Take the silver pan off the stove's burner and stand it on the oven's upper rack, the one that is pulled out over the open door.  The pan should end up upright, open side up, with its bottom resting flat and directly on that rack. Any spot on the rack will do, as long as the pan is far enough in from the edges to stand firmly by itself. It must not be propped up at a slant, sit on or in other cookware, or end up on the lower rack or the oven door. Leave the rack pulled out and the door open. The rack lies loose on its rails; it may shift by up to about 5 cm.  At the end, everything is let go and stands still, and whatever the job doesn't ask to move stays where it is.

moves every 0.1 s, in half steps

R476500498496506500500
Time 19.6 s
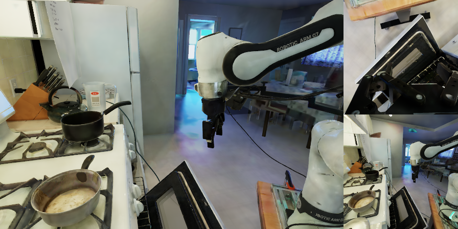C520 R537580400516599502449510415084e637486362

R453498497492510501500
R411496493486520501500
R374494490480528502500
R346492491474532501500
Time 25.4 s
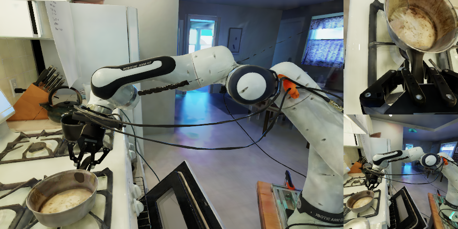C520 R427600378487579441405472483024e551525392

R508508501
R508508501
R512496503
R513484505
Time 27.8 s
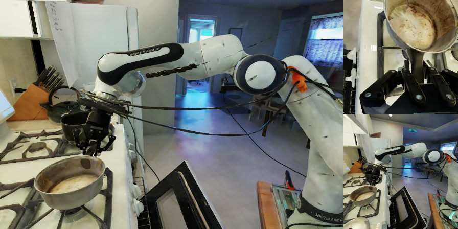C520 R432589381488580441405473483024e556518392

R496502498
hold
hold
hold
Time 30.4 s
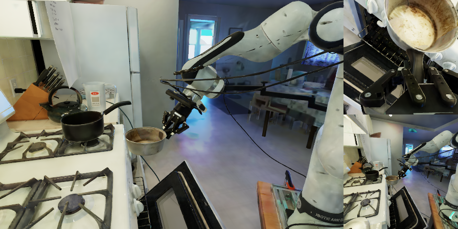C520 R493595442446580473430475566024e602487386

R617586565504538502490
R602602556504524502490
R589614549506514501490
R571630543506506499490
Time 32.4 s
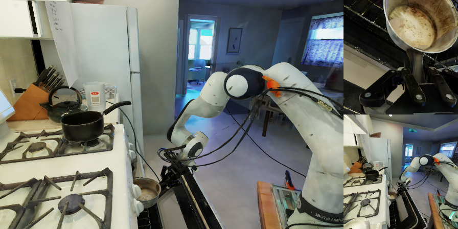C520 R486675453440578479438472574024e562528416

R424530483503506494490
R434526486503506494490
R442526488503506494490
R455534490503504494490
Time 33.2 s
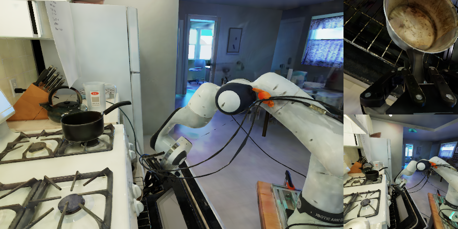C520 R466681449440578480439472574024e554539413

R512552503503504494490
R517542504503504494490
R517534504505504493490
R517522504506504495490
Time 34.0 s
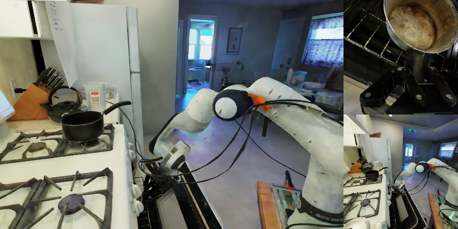C520 R466687449441578480439473575024e552544414

R520510500504502496490
R520508498
R518506498
R516504498
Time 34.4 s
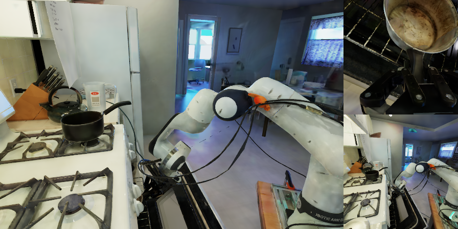C520 R466687450441579482440472575024e553545414

R516504498
R516504496
R512502495
R510500495
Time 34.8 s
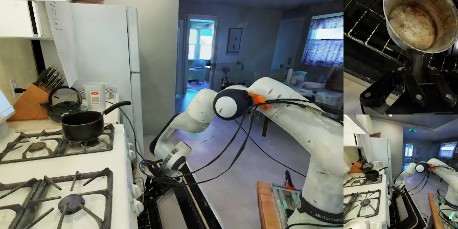C520 R468688450441579482440472575024e553545415

R506498495
R504498496
R502496496
R500496496
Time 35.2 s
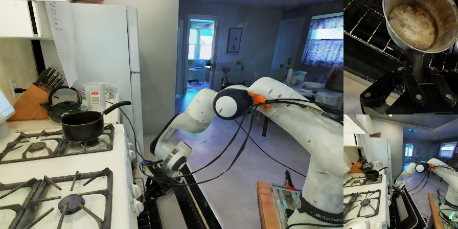C520 R468688450442579482440473575024e553544415

R500496496
R498496498
R496496498
R496498498
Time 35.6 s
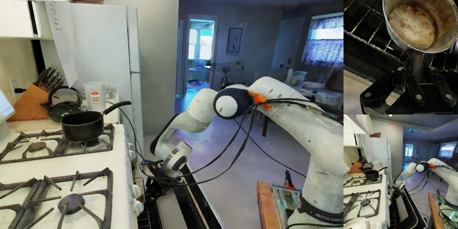C520 R469688449442580482439473575024e553544415

R496498500
R496498500
R496498502
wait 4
R498500502500502500531
R498500502500502500531
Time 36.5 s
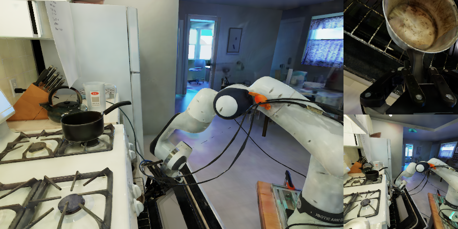C520 R468688449442580482439473575024e553544414

R498500502500502500531
R498502502500502500522
R500502502500502500513
R500504502500502500505
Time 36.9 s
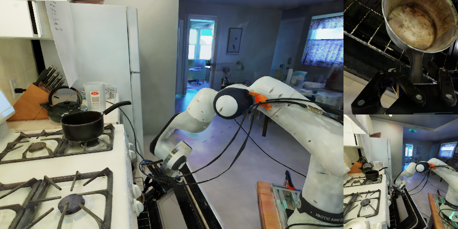C520 R468687449442579482439472575055e553544414

hold
hold
hold
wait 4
R512488503500498498507
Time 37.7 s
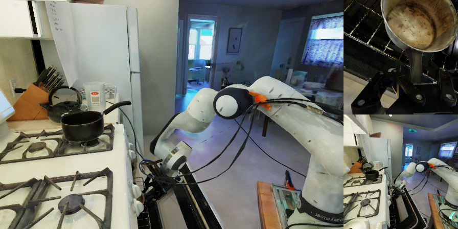C520 R468687449442579483440473575056e553543414

R523474506500498500507
R539448510500498500515
R555422511500498500511
R561408508498498500516
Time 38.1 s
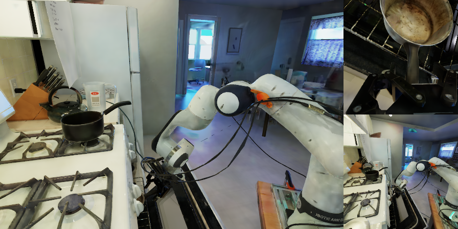C520 R472684452442580484441472576073e555540414

R563404504496496502508
R556418496496494502510
R549434489494492503500
R536456482494492503500
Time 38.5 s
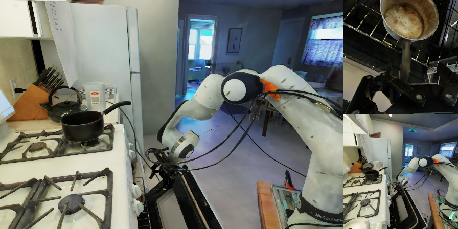C520 R478674456442580486442472576084e559530414

R524472480494492503500
R516480478496492502500
R512484481496492502500
R508486483496492502500
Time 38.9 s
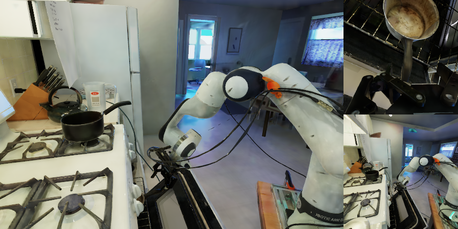C520 R480673455442581486442472576084e560528414

R506484483496492502500
R505484487496494502500
R505488493
R504492498
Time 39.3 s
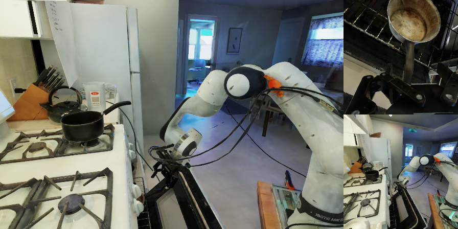C520 R480671453442580483440473575084e561526414

hold
hold
R496504498
R496504498
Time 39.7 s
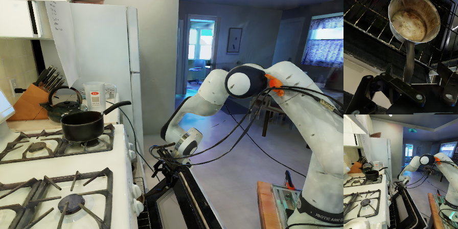C520 R481670453442579482440473575084e562526414

R496504500
R498504502
R498504504
R498504504
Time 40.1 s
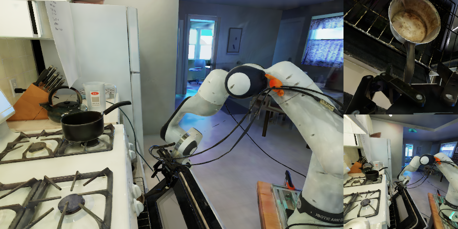C520 R481670452442579482440473575084e562526414

R498504504
R498504504
R498504504
R498504504
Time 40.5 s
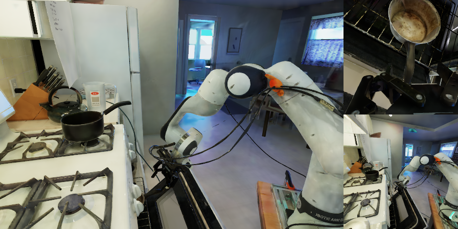C520 R481670452442579482440473575084e562526414

R498504504
R498504504
R498504504
R498504504
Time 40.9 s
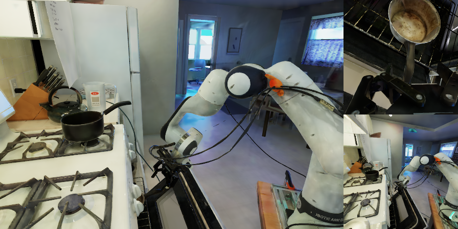C520 R481670453442579482440473575084e562526414

R498504504
R498504502
R498504502
R498502502
done
